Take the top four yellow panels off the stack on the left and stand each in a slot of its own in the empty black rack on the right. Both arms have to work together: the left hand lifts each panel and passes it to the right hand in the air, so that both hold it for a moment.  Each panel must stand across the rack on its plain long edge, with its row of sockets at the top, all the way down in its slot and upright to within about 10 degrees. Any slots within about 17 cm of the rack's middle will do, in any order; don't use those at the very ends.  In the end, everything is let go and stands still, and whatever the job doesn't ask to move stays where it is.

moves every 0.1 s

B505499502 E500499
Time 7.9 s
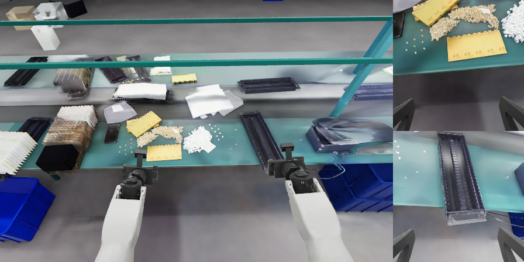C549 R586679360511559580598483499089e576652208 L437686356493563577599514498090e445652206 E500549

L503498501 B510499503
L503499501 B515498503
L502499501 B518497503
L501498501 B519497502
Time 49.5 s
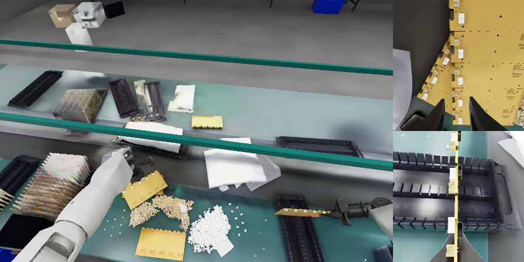C550 R630727318423563510505491599003e628634233 L421726360496599512559512420026e412637252 E500549

R497505499496502499498
R498504499
R497503499
R497503499
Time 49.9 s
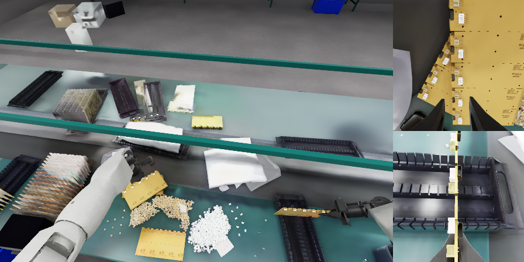C550 R630728318423563509506493600002e628634234 L421726360496599512559512420026e412637252 E500549

R497502499
R500500500500500500498
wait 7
R500500501499500500498 L500507500499500500500
R499501502498499499498 L500513500
R499503502497499499498 L500517499
R499504502497500498498 L502514501
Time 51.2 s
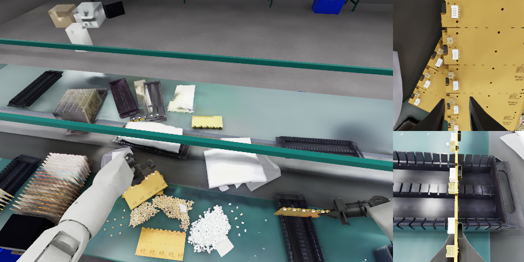C550 R629729318424564507505495600002e627634235 L421732359496599510559510420026e415638253 E500549

R499503501 L501512502
R500501502498500500498 L501511503
R501501502499500500527 L501509503
R500502500499500500527 L501508503
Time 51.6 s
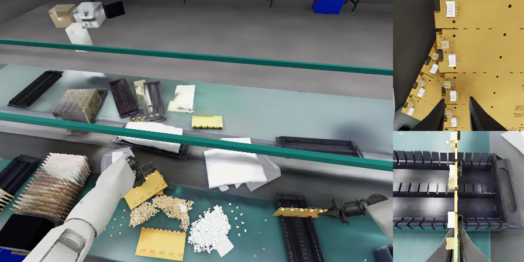C550 R629729319424565506505497600016e627633237 L421737359496599510558510419026e418638254 E500549

R500495501500500500521 L501506503
R502489500 L501505503
R502481498 L500503503
R505474498 L501503503
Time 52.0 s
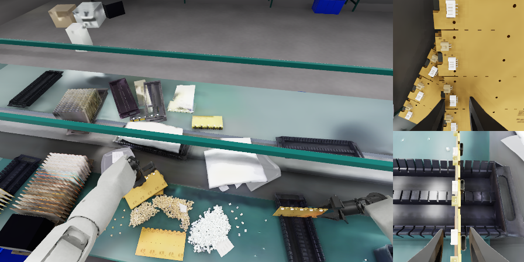C550 R627726319424564505505498600028e629633233 L421738359496599510559510420026e419638256 E500549

R508468498 L500502502
R507466497 L500501501
R503465497e526483477 L500501501500500500474
R501465497e526481479 L501501501500500500474
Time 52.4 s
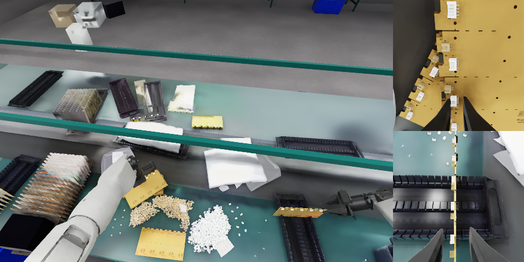C550 R627713319424564505505498600028e636629225 L421738360496599511559511420010e420638256 E500549

R495469498500500499500 L501502500500500500487
R487473498 L501502498499500500495
R476483498500501499500 L501500498499500500495
R470491497500502500500 L501498498500500500495
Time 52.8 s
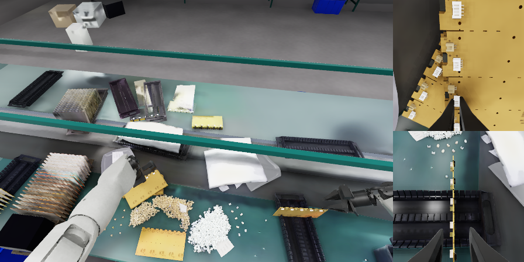C550 R621703320424565508507497600028e642625218 L421738361496599511559511420006e419638256 E500549

R467497496 L505490496501501500495
R467499496499501500500 L507483493502502500495e490506481
R467499499499502500505 L519475490508504501495e486511465
R466498500500502500505 L525472488514506503495
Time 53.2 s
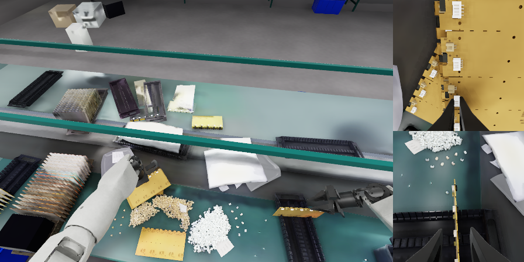C550 R608702319424565510511498599031e641626214 L427730360496598519555518419006e417641247 E500549

R467499500500502500505 L538477480518509504495
R466499498 L546483474520510505495
R466499498500501501500 L551485473522510505495
R466498499500502501500 L556483473523511504495e510517444
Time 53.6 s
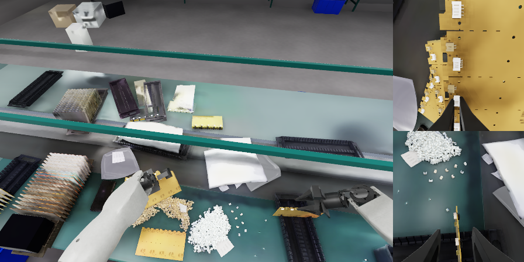C550 R594702319424564512514498599034e638629211 L443723352493588546542545421006e414646228 E500549

R466499499 L557482474523511504495e514516448
R466500498500501500500 L557481475523511504495
R466498500500502500500 L556482475522511504495
R466498500 L554483477521511504495
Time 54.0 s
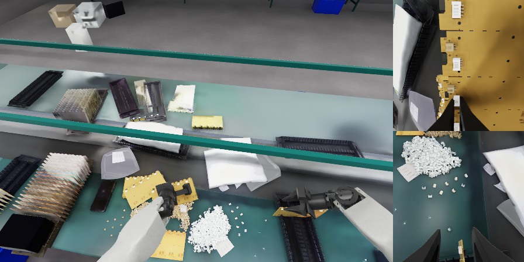C550 R581703319425564514516498599034e635632210 L466716344497568573526571435006e419651211 E500549

R466498500500502501506 L550481479522510504495
R466498501501502501506 L550480480522510504495e517506472
R466498500500502501505 L551481480521510504495e518505476
R466499499 L553482479521510504495
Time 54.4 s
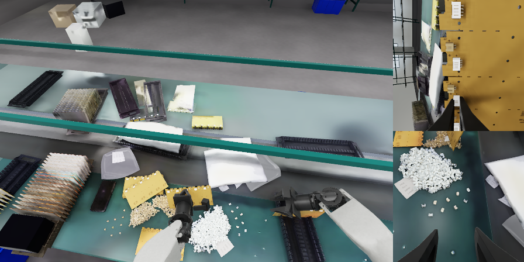C550 R568703319425564516519499598040e630636209 L486708336505542591512590458006e425653201 E500549

R466498500500502500500 L553482480522510504495
R466498502 L549481482522510504495
R466499502501501501500 L542485484518508504495
R466502502500501501500 L535485487516507503495
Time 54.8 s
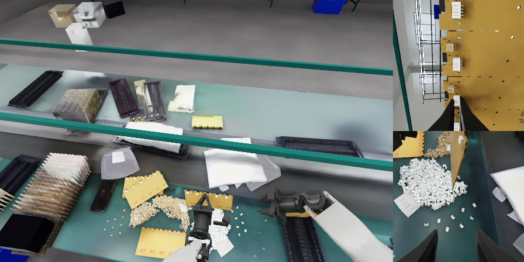C550 R554704318425564517521500598040e625640208 L506701328517516597503599484006e431654198 E500549

R468506505 L527488491513505503495
R470509507501501500500 L522490494511505502495
R475509509 L515492497508503502495
R480511507 L511492500506502501495
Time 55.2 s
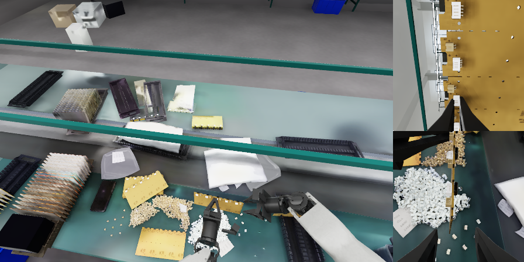C550 R543708319425563518522499597040e618644210 L515699324523504597500600495006e434655197 E500549

R486510506 L506492503505501501495
R490508507 L503493504504501501495
R493505506 L501494504
R496503504 L500496504
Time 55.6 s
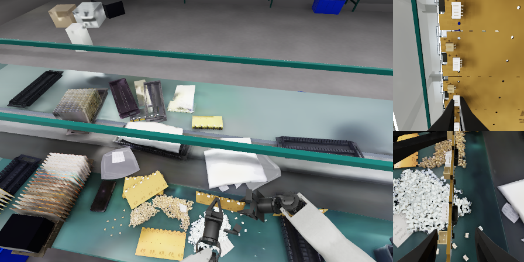C550 R538712320425564518523499597040e614646212 L516698324524501597500600499006e435655198 E500549

R498501503 L499496503
R500501503 L499495504
R501500503 L499496503
R501498503 L499498502
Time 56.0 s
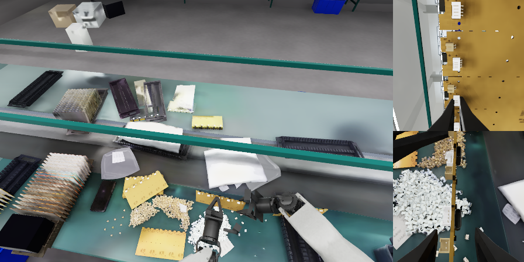C550 R538713320425564518523500597040e613647212 L516698325524501597499600499006e435655198 E500549

R501498502
R501498502
R501499502
hold
hold
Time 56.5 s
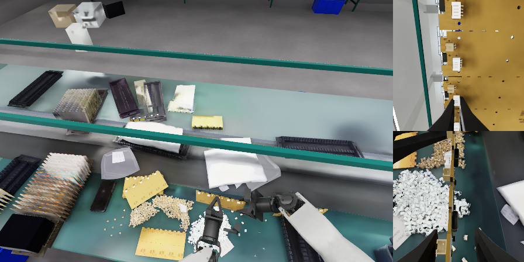C550 R538712321425564518523499597040e613647213 L516697325524501597499600500006e435655198 E500549

hold
hold
R500500497500500500483
R500500495500500500483
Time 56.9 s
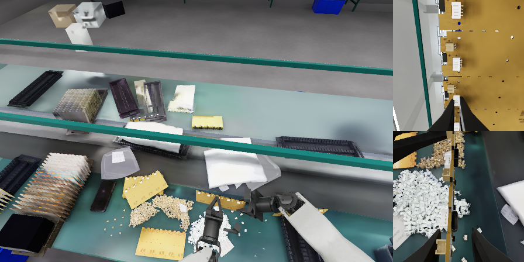C550 R538712321425563518523499597028e613647213 L516697325524501597499600500006e435655198 E500549

R500501496499501500467
R499500497500501500478
R500501498500500500491
R501502498
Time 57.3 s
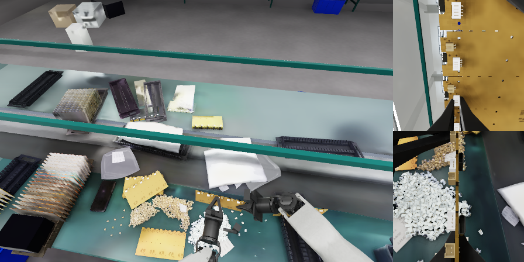C550 R537712320425563519523499597002e613647212 L516697325524500597499600500006e435655198 E500549

hold
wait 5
L500500500500500500522
L500500500500500500522
L500500500500500500517
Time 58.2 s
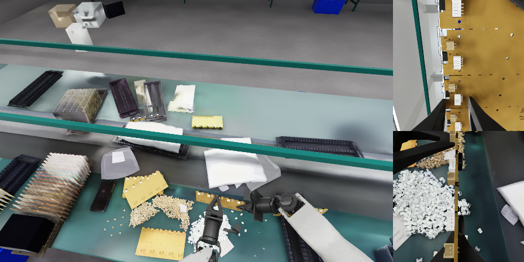C550 R537712320425564519523498597002e613647212 L516698325524501597499600500025e435655198 E500549

hold
hold
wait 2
R507499498 L496500491
R515498496 L493501482499499499500
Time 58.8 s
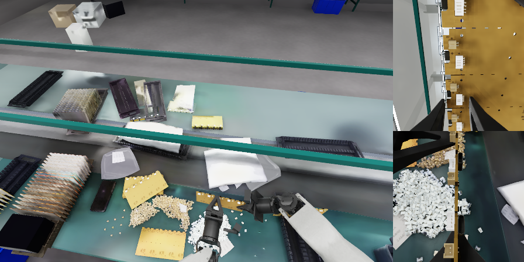C550 R538712320425564519523498597002e614646211 L516696324524500597499600500026e434655197 E500549

R530499491501498500498 L478505480493497498500
R540498489502497500498 L465515480486495498500
R550497487502497500498 L451520499480492497500
R554496487503498500498 L446519516478490497500
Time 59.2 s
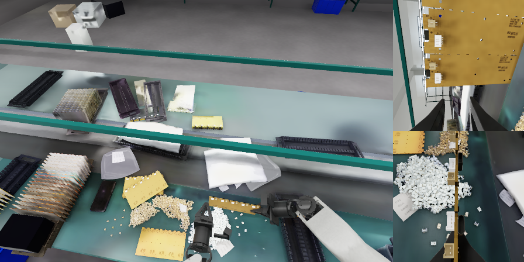C550 R554711316424562517519496598002e623641208 L503703320517520596504598479026e427653191 E500549

R554497486503497499498 L447516526477489496500
R553498484502497499498 L449511529479490496500
R553499486502497500498 L451513528479491496500
R555499489502497500498 L450514528479490496500
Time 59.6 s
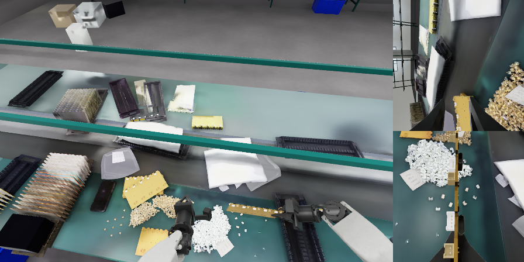C550 R574709311423561516514492599002e633634203 L482710330505550586515585450026e422651197 E500549

R557501492502498499498 L448514529478490496500
R556501495502498500498 L450513530478490496500
R555501497502498500498 L449512531479490496500
R555502498502498500498 L447514531479489497500
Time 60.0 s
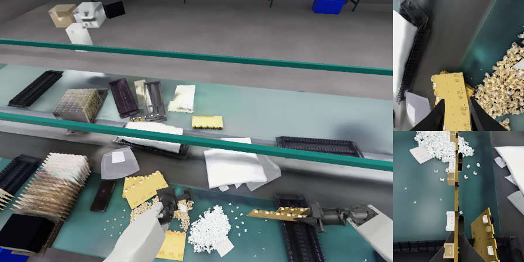C550 R595710308422561514509489599002e639628203 L463716340499575566529564429026e417650209 E500549

R555501500502498500498 L447514531478490497500
R556501500502498500498 L448514531478490496500
R555505502503498499498 L446511534479489496500e501492552
R553510504503499500498 L445511534479489497500e505489556
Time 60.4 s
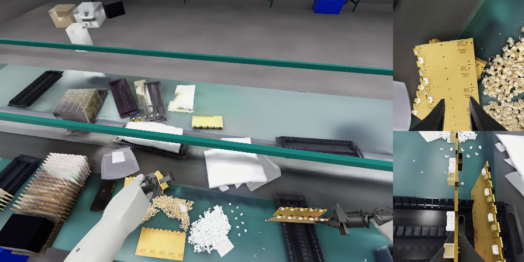C550 R616713306421561512505487599002e642626207 L441723350496592538543536417026e415647228 E500549

R541518502 L454511530481491497500
R530523502 L464510525482492497500
R514524499 L472508520486494497500
R505522498 L477505518489495497500
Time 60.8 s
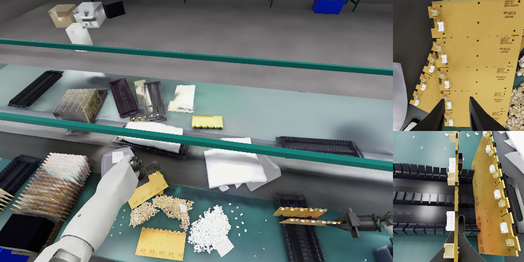C550 R629721305422561513506486599002e639628213 L426728358496599516553516417026e417642245 E500549

R503515499 L484504513492496498500
R503510501 L490503509494497499500
R501506502 L497502504497499499500
R501503502 L500502502498500499500
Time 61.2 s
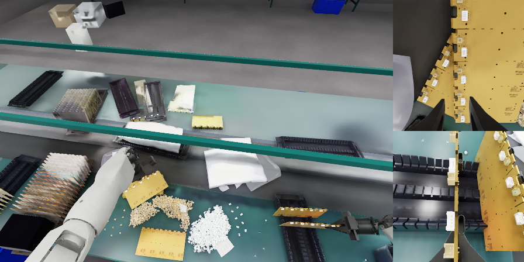C550 R630725304422561513506486599002e637630215 L422728362496599510556511418026e419639253 E500549

R500500503 L501503499
R498500502 L501503498e506502501
R498500502 L503501499
R498500502 L503502499
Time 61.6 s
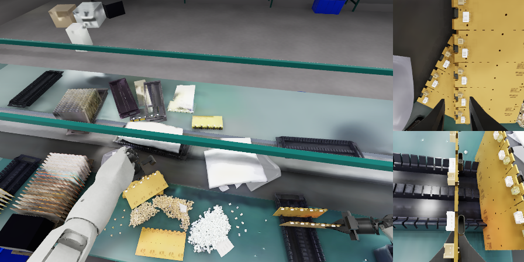C550 R630725304421561513506486599002e637630216 L422728362497600509556509418026e420639254 E500549

R498500502 L502503497
R499500502 L501502497
L500501498
L500502498
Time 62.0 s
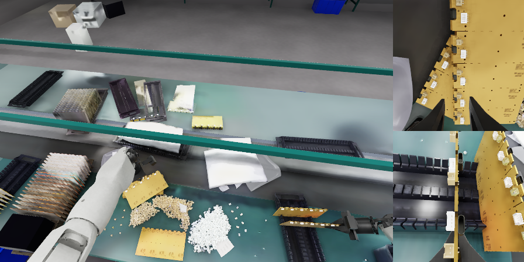C550 R630725305421560513506486599002e636630216 L422728362497600509556509418026e420639254 E500549

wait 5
R498499499500499499498
R497499498
R496502497499499499498
R497505496
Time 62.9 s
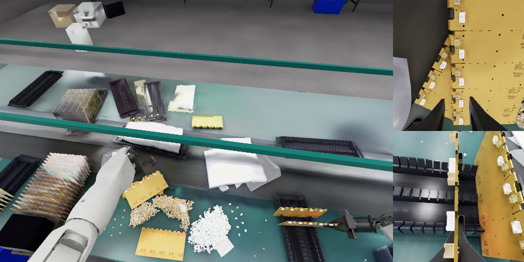C550 R628725305421561512504485599002e636631216 L422729362497600509556509418026e420639254 E500549

R498508495
R499509496
R499509496499500499498
R498508496
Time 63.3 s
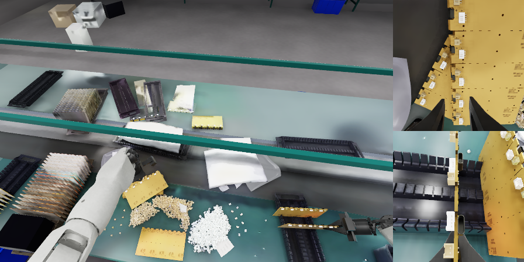C550 R629727304422561512504485599003e636631216 L422729362497600509556509418026e420639254 E500549

R498507495
R498506493
R499504492
R499502493
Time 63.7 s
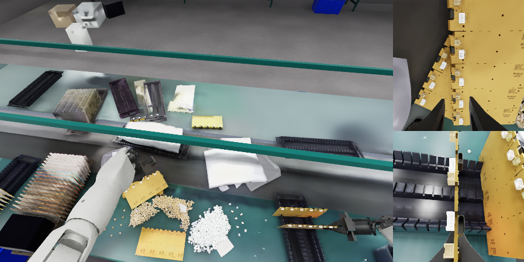C550 R629727304422561513504485599003e636631216 L422729362497600509556509418026e420639254 E500549

R500503490
R500503488
R501503487
R501504486e498502490
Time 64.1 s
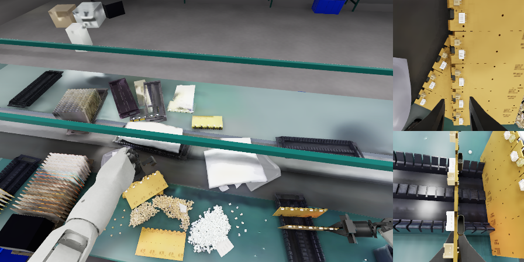C550 R628727302422561513504484599002e637631213 L422729362497600509556509418026e420639254 E500549

R501504486e498503490
R499506485
R499507487
R500507486
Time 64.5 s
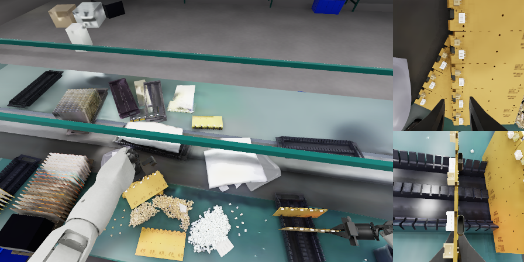C550 R629727300422561515506484599002e636631211 L422729362497600509556509418026e420639254 E500549

R499507488
R499508490497499499498
R499508493496498499498
R499509496495497499498
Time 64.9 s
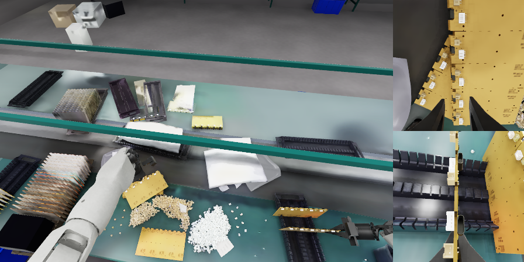C550 R629727300422561513504484599002e636631212 L422729362497600509556509418026e420639254 E500549

R499508496496498499498
R499507498497499499498
R499507498497499499498
R499506499496498498498
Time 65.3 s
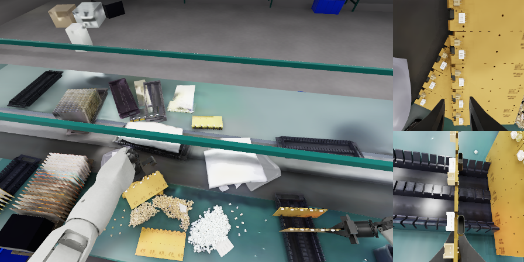C550 R629727301422561508500487599002e635631215 L422729362497600509556509418026e420639254 E500549

R499505498496498497498
R499503499496502498498
R499503500496504498498
R499504500496504498498
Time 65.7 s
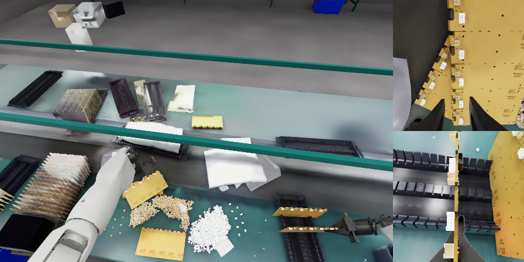C550 R629727301423563506501492600002e636631216 L422729362497600509556509418026e420639254 E500549

R499504500497504498498
R499504499498503499498
R499504498
R499503499
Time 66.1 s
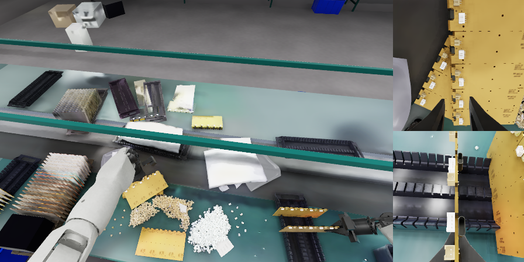C550 R629727301424564506502493600002e636631215 L422729362497600509556509418026e420639254 E500549

R499502498
R500500500500500500498
R500500500
hold
R499501498
R500501498
R500501498
hold
R499501498
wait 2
R501498503501500500498
R501496506503500501498
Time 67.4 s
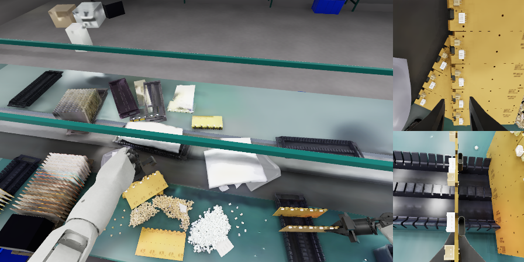C550 R629727301424564506502493600002e636631215 L422729362497600509556509418026e420639254 E500549

R501493506
R500490505
R499490503
R499490503
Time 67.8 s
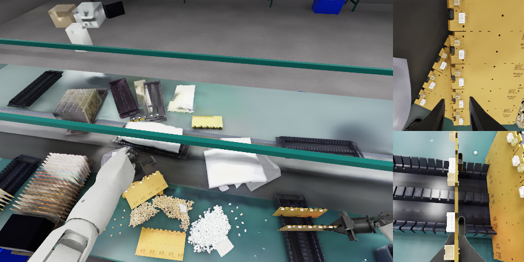C550 R627725302423564506501492600002e637630215 L422729362497600509556509418026e420639254 E500549

R504485508504501501498
R506480514507501503498
R506485511505501502498
R504493505
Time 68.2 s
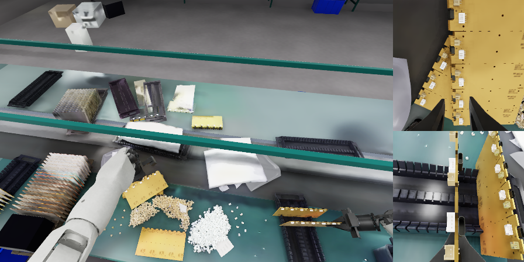C550 R629721305422562510502487599002e638629214 L422729362497600509556509418026e420639254 E500549

R501501500
R500504498
R500507497
R500508497
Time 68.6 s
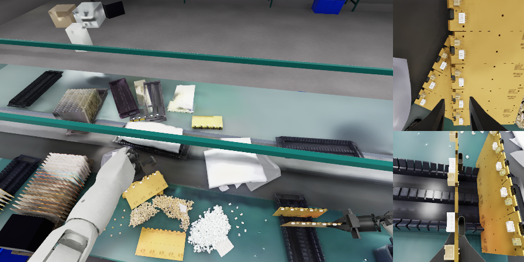C550 R629722304422562510503487599002e638629214 L422729362497600509556509418026e420639254 E500549

R499506498
R498504500
R500501501
R500500502
